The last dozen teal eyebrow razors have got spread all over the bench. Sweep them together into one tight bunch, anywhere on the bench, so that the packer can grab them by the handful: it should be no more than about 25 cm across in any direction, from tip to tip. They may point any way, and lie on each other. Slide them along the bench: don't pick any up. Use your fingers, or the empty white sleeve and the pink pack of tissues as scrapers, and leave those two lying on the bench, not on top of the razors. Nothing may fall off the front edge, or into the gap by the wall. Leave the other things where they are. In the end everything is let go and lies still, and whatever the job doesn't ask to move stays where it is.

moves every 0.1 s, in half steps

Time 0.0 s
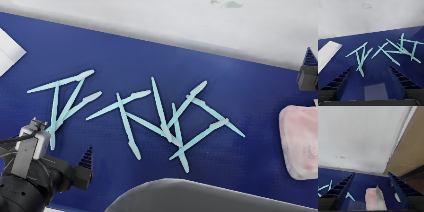C576 R572663317504557582600501494104e561660211 L455699289528561575594501465104e417632178

R485512495494496501500 L493502507494508503470
R467526488488492500500 L488504514491516504470
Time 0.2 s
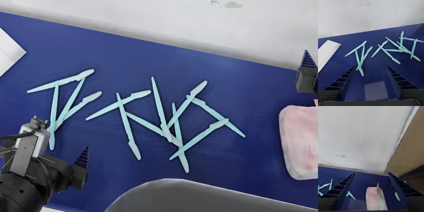C576 R571664316503558581600501495104e561660211 L454700289529563572593500463092e415633180

R450536485484488499500e533494500 L481500528489522506482
R446540481480486500500e545492502 L479504528485526509500
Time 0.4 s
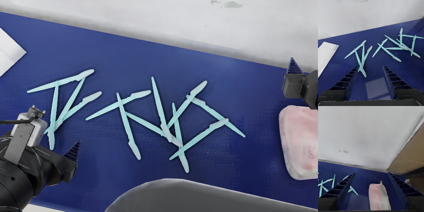C576 R567667314500563578600502498104e563660211 L453700291534566567589500455074e405633187

R459532485486488499500 L482502524489520508500
R459532485486488499500 L480504524490520510500
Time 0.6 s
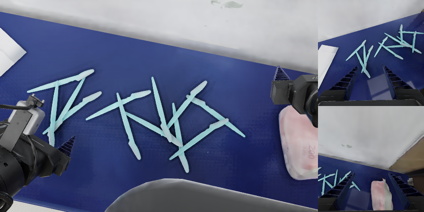C576 R561672312496568573600501504104e566659212 L451700294537571559585500447074e395632197

R452542480482486499500e532490510 L478508524486524511500
R461530487486490499500e547486510 L480502526492518510500
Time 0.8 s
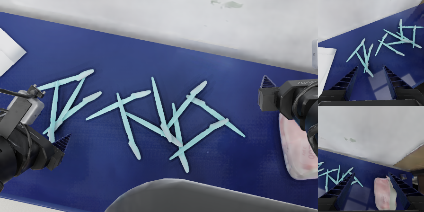C576 R557675310493572569600502508104e568658213 L449701295539575553581500441074e390630204

R465532486485488497500 L482502524492520510500
R454540480481484497500 L480508522486526511500
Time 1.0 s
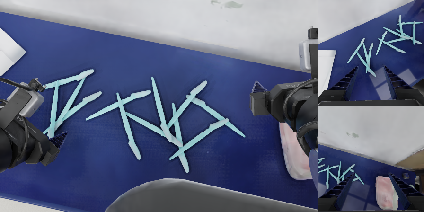C576 R552679308491577564599501512104e572657214 L447702298541579546575500433074e385627213

R467530486487488498500e525490514 L480504524492518510500
R467530488487488498500e532486517 L482504522492520512500
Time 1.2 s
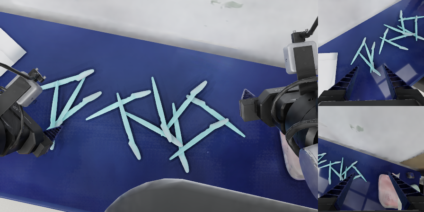C576 R549682307489579560599502516104e573656216 L445702300541581543571501430074e382625220

R462542481482482493500 L479510520486528515500
R455548476479480494500 L472508534487530519500
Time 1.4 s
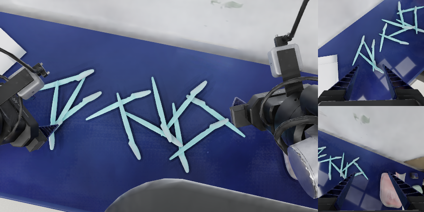C576 R545687305487584553597501523104e575655218 L443703302540586532561500421074e379621231

R459548477479480494500 L473510531487530519500
R464546480480480493500e518486531 L477510529489530520500
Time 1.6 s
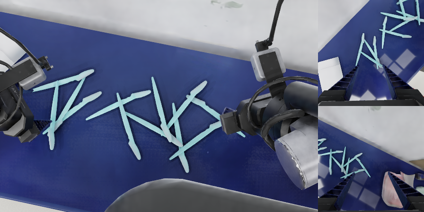C576 R540692302485588545595501530104e575655221 L440704305537590523552501415074e379619240

R468546479480480493500e522482533 L477512529489530520500
R478546482482480491500 L478514526489530520500
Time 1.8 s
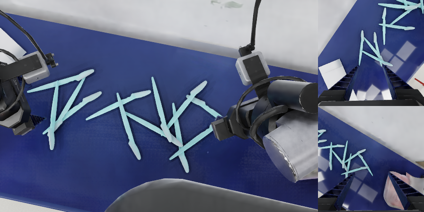C576 R538695301484590540594501535104e576653224 L439705307534593517544500410074e380619245

R480546479482478491500 L478514526491530520500
R484546479480478491500 L482516522493530520500
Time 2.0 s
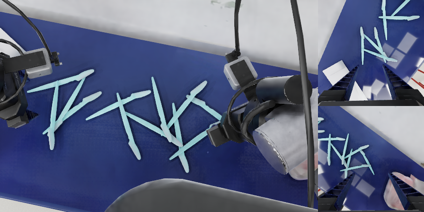C576 R536701298484594531590500544104e576652227 L435707310527596509531501405074e383620253

R486544480482480489500e509482537 L484516521494530521500
R492544481484480489500e513478536 L485520519494530521500
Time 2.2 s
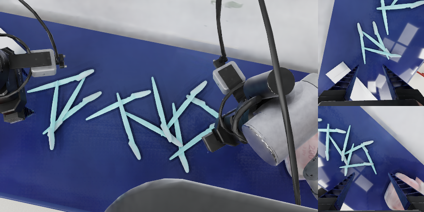C576 R534706296486596523586501551104e576651231 L434709312520598504520500402074e386621258

R499544484484478489500 L489522518496530521500
R500526490491488494500 L494514509498518513500
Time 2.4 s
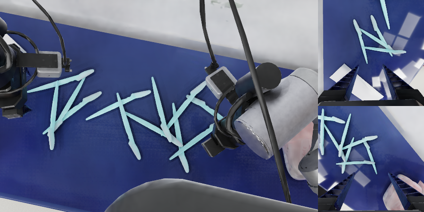C576 R534710294488598517583500556104e577649233 L433711313514599502510500401074e389623261

R501520492493490493500 L497516507500516510500
R502526489490488492500e509484525 L493522505499518514500
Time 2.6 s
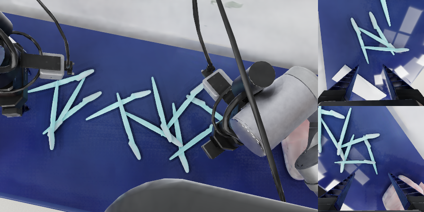C576 R534711293489598516581500559104e576649234 L432712314511599501506501400074e390623263

R504526489490488492500e511480526 L496522503499518514500
R508514497495492495500 L498510502499510508500
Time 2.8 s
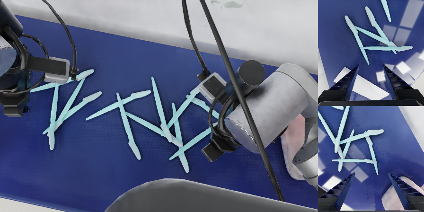C576 R535714292491599511579500562104e577647237 L431714314505600500499501400074e392625265

R502512500 L500510500
R500514502 L500514502
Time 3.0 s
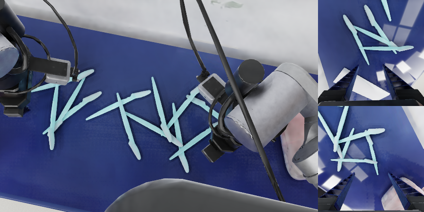C576 R535716292492599510578500563104e577647237 L431716314504600500498500400074e393625265

R500514500 L500516500
R500514498e511490506 L500512500e501494506
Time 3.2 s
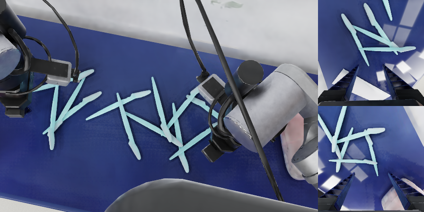C576 R535717292491599510578500563104e578647238 L431717314504600500498500400074e393626265

R500514498e514488508 L500512500e499492506
R504510501 L498510500
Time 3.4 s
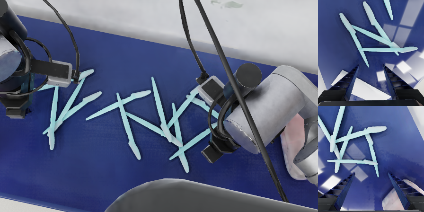C576 R535718292491599510578500563104e579646238 L431718314504600500498500400074e393625266

R500510500 L500510500
R500508502 L502508500
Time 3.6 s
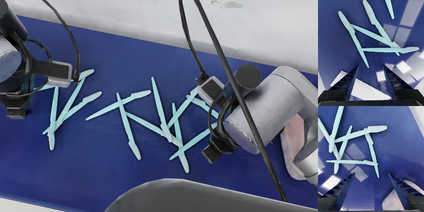C576 R535719292491599510578500563104e579646238 L431719314504600500498500400074e394625266

R500504500 L502506500
hold
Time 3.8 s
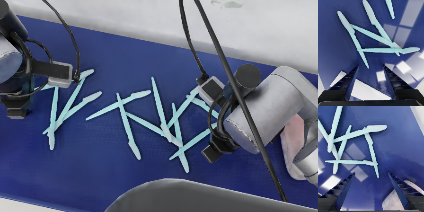C576 R535719292492599510578500563104e579646238 L431719314504600500498500400074e394626266

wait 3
R498504500 L500502502
R498508500 L500506502
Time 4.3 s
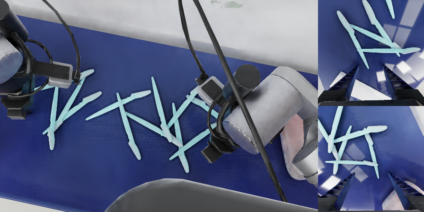C576 R535719292492599510578500563104e579646238 L431720314504600500498500400074e394626266

R502506500 L500504500
hold
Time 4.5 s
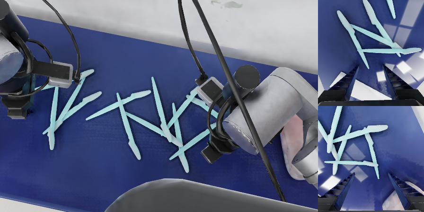C576 R535720292492599510577500563104e579646238 L431720314504600500498500400074e394626266

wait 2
R502504500 L500504500
R500506500 L500508500
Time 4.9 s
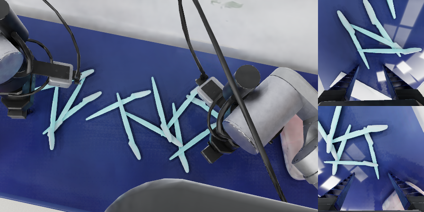C576 R535720292491599510578500563104e579646238 L431720315504600500498500400073e394626266

R500506498 L500506498
L500506498
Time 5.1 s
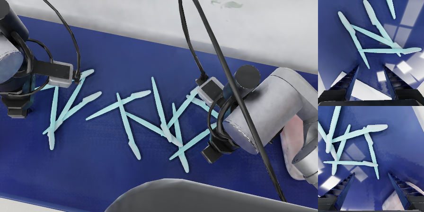C576 R535721292492599510578500563104e579646238 L431720315504600500498501400073e394626266

R500500500 L500500500
L500500500
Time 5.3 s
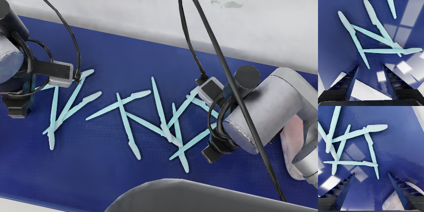C576 R535721292492599510578500563104e579646238 L431720315504600500498500400074e394626266

R500498500 L500492500
R500496500 L500490500
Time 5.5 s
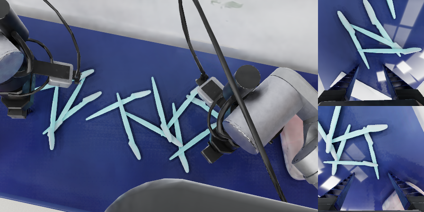C576 R535721292492599510578500563104e579646238 L431720314504600500498500400074e394626266

L500492500
R500500500 L500500502
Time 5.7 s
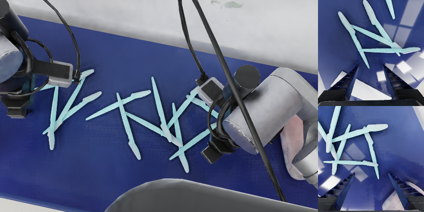C576 R535720292492599510577500563104e579646238 L431719315504600500498500400074e394626266

R500504500 L500504502
hold
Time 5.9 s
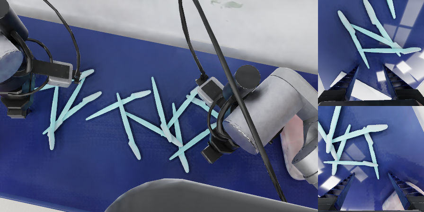C576 R535721292491599510578500563104e579646238 L431720315504600500498500400074e394626266

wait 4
L500502500
L500506500
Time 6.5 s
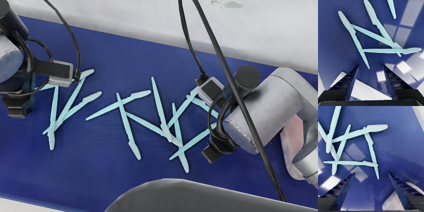C576 R535721292491599510578500563104e579646238 L431720315504600500498500400074e394626266

L500504500
hold
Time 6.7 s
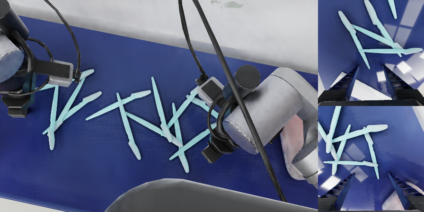C576 R535721292491599510577500563104e578646238 L431720315504600500498500400074e394626266

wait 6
R502498500 L500500498
R502496500 L500496498
R486496492500498500495 L500496498
R474498489502496500495
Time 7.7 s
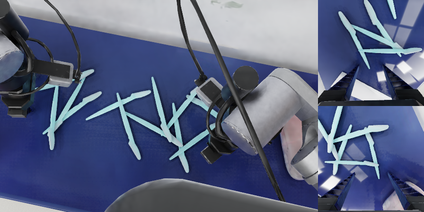C576 R533720292492599511577500564101e578646238 L431720315504600500498500400074e394626266

R454500482500496500495 L512500490500502500500
R447500479500496500500 L523500482500504500500
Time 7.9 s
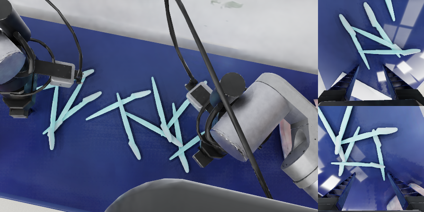C576 R529720290492599511576500565098e576647238 L433719314504600501497501400074e395626266

R441498488e473502517 L538502473500508500500
R442498494500500500500e470498524 L547502469500508500500
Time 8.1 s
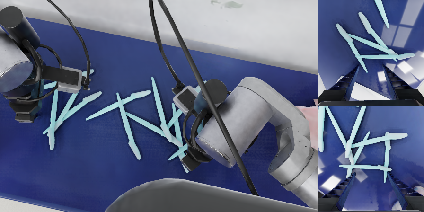C576 R523720288491599511576500565098e572647240 L437720312504600501495501400074e395627266

R442498507500504500500 L555502468500508498495
R444500516500506500500 L554500472500506498495
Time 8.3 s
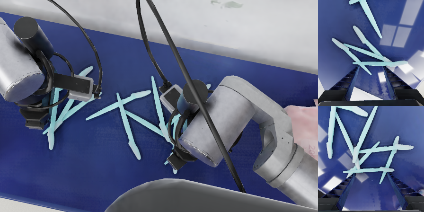C576 R516720289491599511577500563098e568647242 L442720308505600500492501400071e396629266

R459500518500506500500 L557500475500506500495
R473500517500506500500e479484530 L557500479500506500500
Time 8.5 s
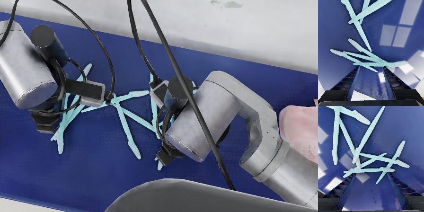C576 R513720290491599511578500562098e565647244 L446720307504600501491501400068e398630267

R501472504e513478524 L558500481500506500500
R521444492 L554500482
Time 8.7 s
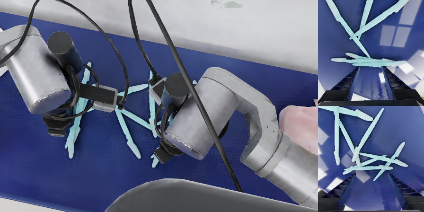C576 R513717290492599510579500561098e566645247 L454720304504600500489501401067e402633268

R517458493 L534500488
R528478511 L533500492500502500500
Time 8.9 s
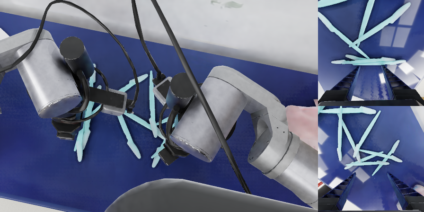C576 R515713290491599511579500561098e570644247 L457720303504600500489501401067e404634269

R555486522e547472512 L539500493
R555486524e545468514 L539500491498502498500
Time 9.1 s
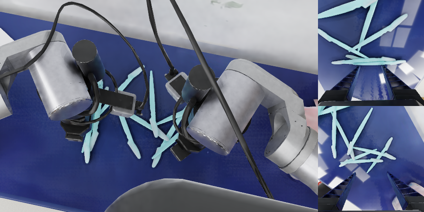C576 R520713291491599510579501561098e573642247 L461720302504600500488501401067e406636270

R551484525502500498506 L535500492498502500495
R557486524500500500506 L539500491500502500494
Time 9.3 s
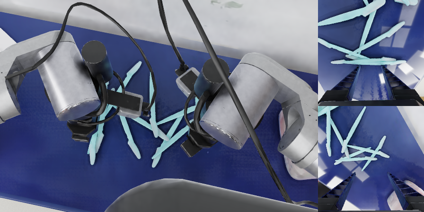C576 R526711294492599510579500561101e578639248 L465720301505600500488500401064e409637271

R551486525 L537500493
R553488523 L535500494
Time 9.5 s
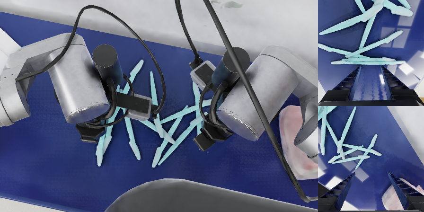C576 R531710296492599511579500561102e580638247 L468720301505600500487501401062e411638271

R560486526 L544500494
R555486524 L538500495
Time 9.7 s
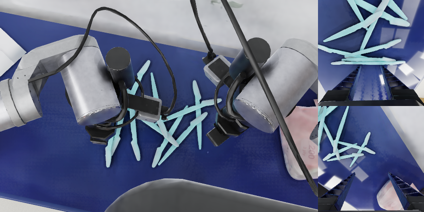C576 R538709298492599510579500561102e584636247 L474720300505600500487501401062e415639272

R551486525 L536500495500498502500
R560486526e531470502 L540502495
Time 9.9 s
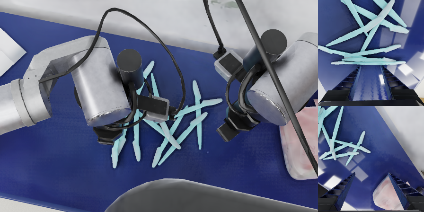C576 R543708301491599510579501561102e587634247 L477720300504600500488501401062e418640273

R555486524e529472503 L538500495
R527486513 L538500497500496500495
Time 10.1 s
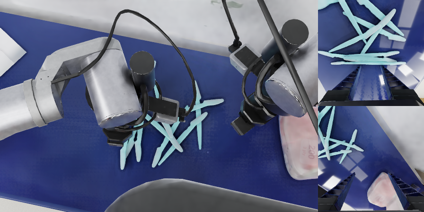C576 R547707302492599511580500561102e589631247 L481720299504600500488501401062e421641274

R505484503 L550500497500496500495
R501480504 L560500493500496500495
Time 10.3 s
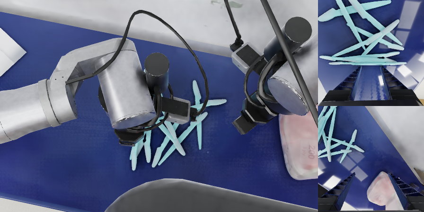C576 R548705303492599510580500561102e590631247 L487720299505600500490501401057e427643275

R498480502 L556502496
R500480502 L544502496500496500500
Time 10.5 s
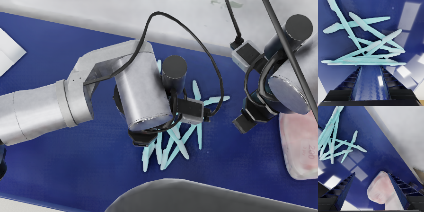C576 R548704303492599511580500561102e590630247 L492720298505600500491501400056e431643275

R500480502 L532500498
R501478504 L500474500e497482517
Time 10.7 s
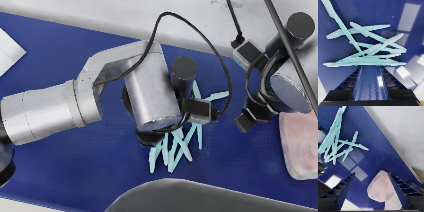C576 R548702303492599510580500561102e590629248 L495719298505600500493500400055e434643276

R500480502e510480508 L478446502e470470524
R500486502e510480508 L479458506
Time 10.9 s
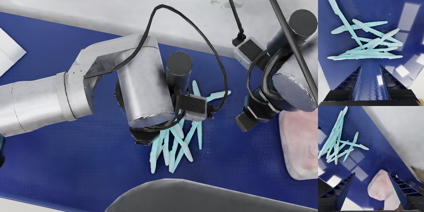C576 R548700303491599511580501560102e591628248 L493714298504600500492501400055e430640278

R500490502 L475468507501496492500
R500488500 L453464509499490486500
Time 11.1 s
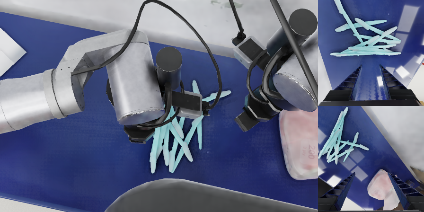C576 R548699303491599511580500561102e592627248 L489711299508600500494501400055e426639278

R500486502 L440460515501486484500
R500490502 L469476506500492490500e442474496
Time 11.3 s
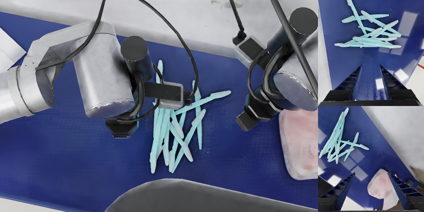C576 R548699303492599511580500561102e592626249 L484707300512599501498501400055e418637277

R500470502 L457466508501492486540e426466487
R500448502 L432446515502488477540
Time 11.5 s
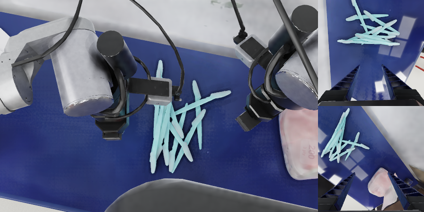C576 R548695302492599510580501560102e592625249 L479703301519598502502501400078e409632275

R499434506e515456516 L411438522502482475535
R501436504e515452518 L414438520502484475515
